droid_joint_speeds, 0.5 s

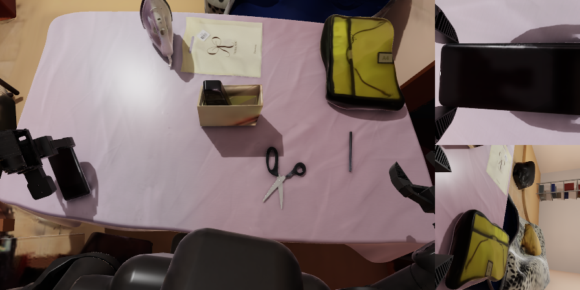R joints 8 -13 -56 -139 -2 56 78, 372 -439 216, 88 37 -28, 39 -92 -1, 94. L joints 48 69 55 -105 -50 -60 -58, 322 542 66, 31 16 -94, -46 89 0, 78. Camera 149 22 852, 29 3 -96, 11 -99 0

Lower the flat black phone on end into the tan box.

[0.00, 0.00, 0.00, 0.00, 0.00, 0.00, 0.00, 0.00, -0.16, -0.70, 0.28, -0.73, -0.70, -0.01, 0.25, 0.61]
